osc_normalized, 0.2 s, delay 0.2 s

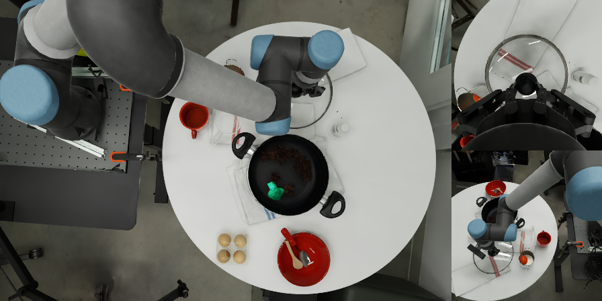R 620 160 113, 0 0 -100, 87 -50 0, 42. Camera 438 -129 1058, -1 8 -100, 99 10 0

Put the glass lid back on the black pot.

[0.001, 0.001, 0.103, 0.000, 0.000, 0.000, 0.95]
